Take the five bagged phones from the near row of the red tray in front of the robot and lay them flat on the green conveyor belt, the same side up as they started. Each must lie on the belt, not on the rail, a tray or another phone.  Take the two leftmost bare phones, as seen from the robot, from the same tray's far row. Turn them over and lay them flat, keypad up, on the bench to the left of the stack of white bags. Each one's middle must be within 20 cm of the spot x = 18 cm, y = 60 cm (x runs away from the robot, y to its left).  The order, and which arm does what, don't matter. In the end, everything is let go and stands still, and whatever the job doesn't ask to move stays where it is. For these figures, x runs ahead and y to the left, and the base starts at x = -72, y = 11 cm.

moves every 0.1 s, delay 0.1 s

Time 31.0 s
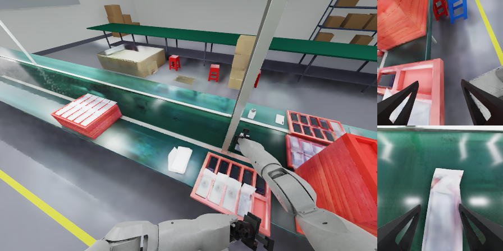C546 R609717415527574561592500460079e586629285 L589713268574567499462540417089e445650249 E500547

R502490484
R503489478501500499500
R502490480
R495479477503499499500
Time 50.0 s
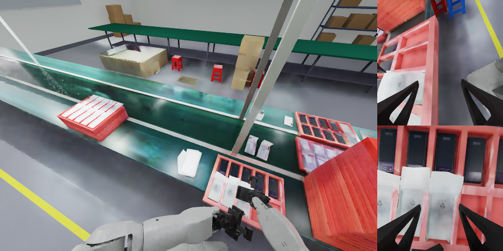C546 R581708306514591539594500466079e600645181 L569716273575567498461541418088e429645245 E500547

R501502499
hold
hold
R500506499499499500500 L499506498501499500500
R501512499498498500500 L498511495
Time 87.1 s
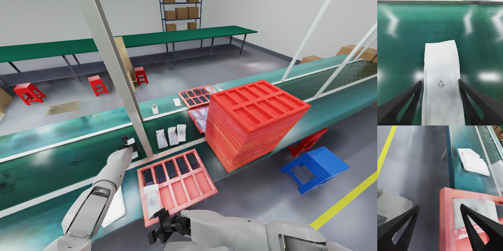C548 R455716267425566500464458583086e596647242 L384721391473576559591500542077e424632265 E500547

L501491510
L502492509
L502493508
L502496505
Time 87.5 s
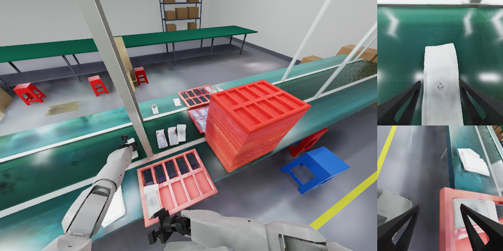C548 R455716267425566500464458583086e596647242 L384719393473575560591500542079e424631265 E500547

L501499502
hold
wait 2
L502489495502500500500
L502486494
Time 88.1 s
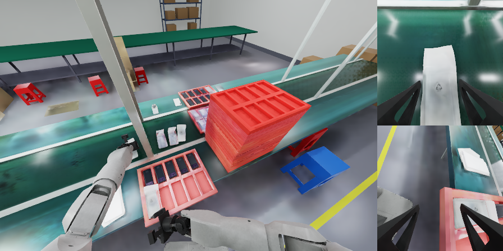C548 R455716267425566500464458583086e596647242 L385717394472575561591500542079e423632264 E500547

L506481486503501501500
L501489469500500502500
L502496469
L505496467500501501500
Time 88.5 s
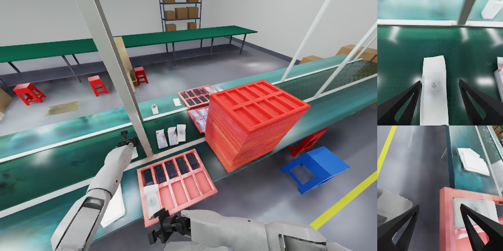C548 R455716267425566500464458583086e596647242 L388705393472570566591498541079e419636254 E500547

L503498474
L510498468
L509503464
L515503455
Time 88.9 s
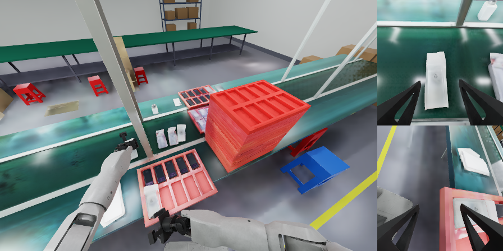C548 R455716267425566500464458583086e596647242 L392699384472568567591498541079e416640241 E500547

L513506457
L516507452e501513454
L513507458e503511460
L517506452
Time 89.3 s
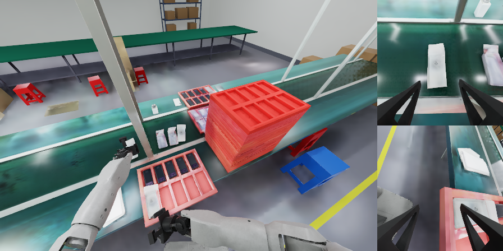C548 R455716267425566500464458583086e596647242 L395696370471568567591498542079e414643226 E500547

L520509457
L523509450
L516509457
L518506451
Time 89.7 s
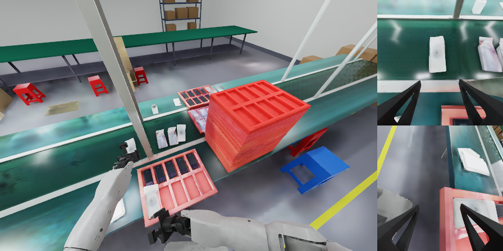C548 R455716267425566500464458583086e596647242 L404695356471568567591499541079e415645212 E500547

L515507459
L524504446
L532503434
L543507441491506497500e512501452
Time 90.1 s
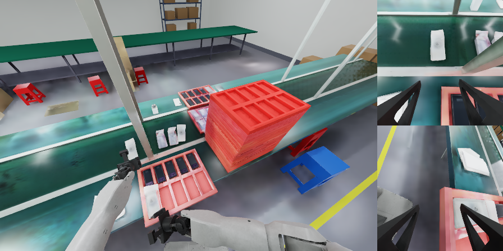C548 R455716267425566500464458583086e596647242 L410692342471568567591499541079e416646199 E500547

L548514453483511495500e507500474
L549517458482510494500
L545514458485507495500
L538515448487503496500
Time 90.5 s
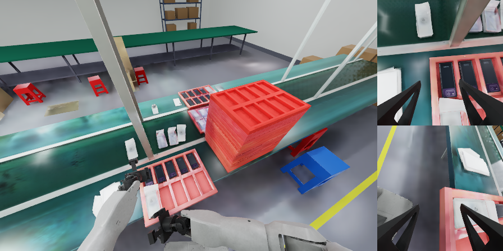C548 R455716267425566500464458583086e596647242 L427695328482581556595500530079e419646190 E500547

L540523437488501495500
L533530442490501497500e508495464
L525532452492501498500e500493473
L512532468494500499500
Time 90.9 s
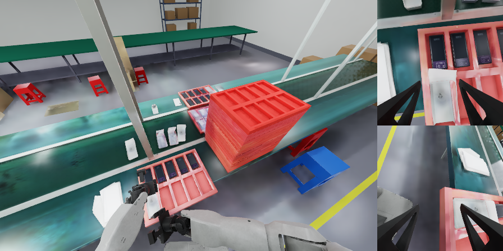C548 R455716267425566500464458583086e596647242 L443702309488588545596498528079e425646180 E500547

L501532476495499500500
L501524483496500500500
L502513488
L500506492
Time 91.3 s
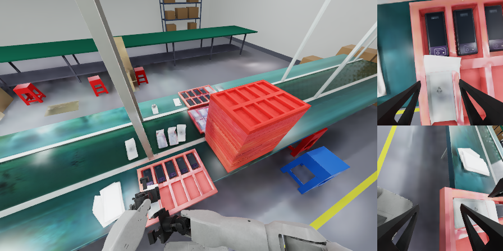C548 R455716267425566500464458583086e596647242 L444710303488590541596500529079e425645177 E500547

L500505493
L500505493
L500505493
L500504494
L500503496
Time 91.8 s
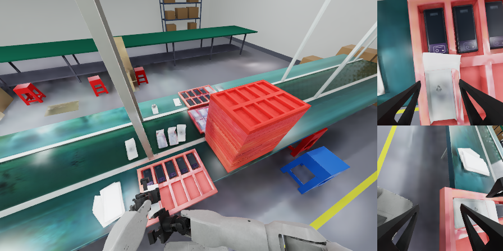C548 R455716267425566500464458583086e596647242 L444711302488591540596500529079e425645176 E500547

L500502498
hold
hold
R502508498500501499500 L501505498
R504516495 L502509496498500500500
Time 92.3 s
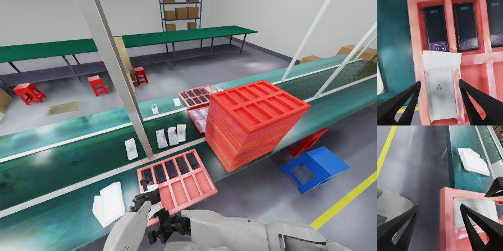C548 R455717267425566501464458584086e596647241 L444711301488591540596500529079e425645176 E500547

R505516491 L501512495
R505512486 L501514496
R503507491 L502514496
R501506495 L503513495
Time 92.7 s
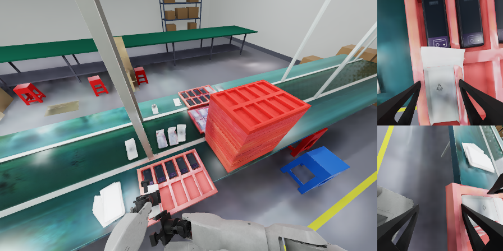C548 R457721266426567502465458584086e596648240 L444715300488591539596501529080e425645175 E500547

R499507499 L503510496
R497507502 L501509496
R498508506 L501508496e495499501
R497505508 L502508496e495499501
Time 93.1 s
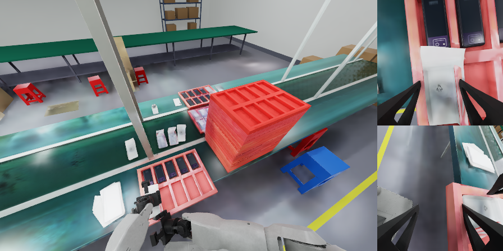C548 R456723266425566502465458583086e596648240 L445715300487591540596501529080e425645175 E500547

R498502510 L501508496
R498500511 L501508497
R498499511 L501508497
R499499512503500500500 L502508497
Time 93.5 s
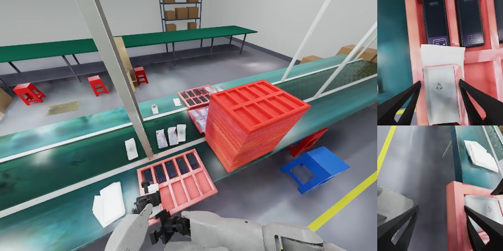C548 R456724267426567500463460584086e594648241 L445715300487590541596501529080e424644175 E500547

R499499510503501501500 L502508497
R499499510 L501508497
R499498509 L502508497
R499498509 L502508497
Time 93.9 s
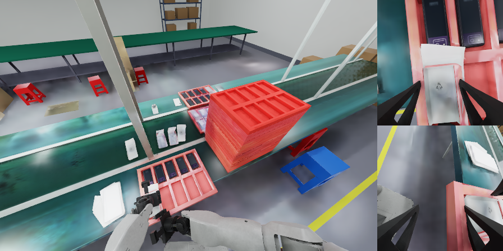C548 R456724267426567499462459583086e594648241 L445715300487590541596501529080e424644175 E500547

R499499509 L502508497
R499499509 L501508497
R499498510 L502508497
R499498509 L502508497
R500496511504501501500 L502508497
R500494512507501503500 L501508497
R499490513510502504500 L501508497
R497487514511502505500 L502508497
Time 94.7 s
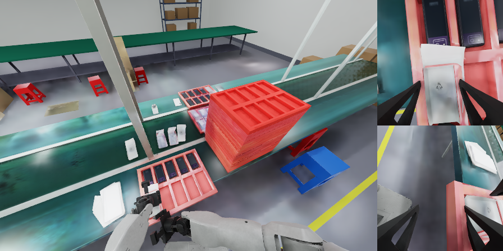C548 R456724267425566503463454580086e595648241 L444715300487590541596501529080e424644175 E500547

R497484514511502505500 L502508497
R498485514510502505500 L502508497
R498485514509502504500 L501508497
R498486514508502504500 L501508497
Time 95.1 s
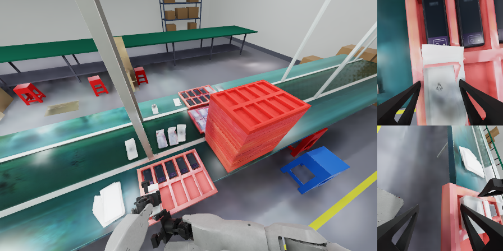C548 R456721268422561509465444575086e597647241 L444715300487590541596501529080e424644175 E500547

R498488513506502503500 L502508497
R499489512505502502500 L502509497
R499492511503502501500 L502508497
R499494511 L501508497
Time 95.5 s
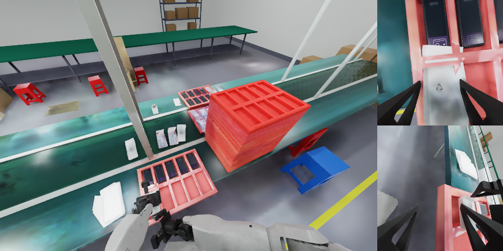C548 R455718269420559512467439572086e598647240 L444715300487590541596501529080e424644175 E500547

R499496510 L502507497
R499496510 L503505497
R500496510 L502504497499500499460
R500497510 L502502497498500499460
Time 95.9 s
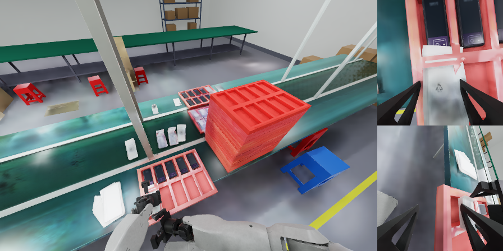C548 R455717269420559513467439572086e598647240 L444715300486590541596501529068e424644175 E500547

R500498505 L503502497499500498460
R501498499 L503502497499500499460
L502502497499500499460
L502503496498500499460
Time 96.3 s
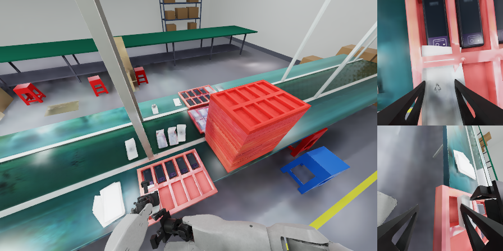C548 R455716269420558514468438572086e598647241 L444715300487591541596500529060e424644175 E500547

L502503496
L502503496
L502503497
L502503497
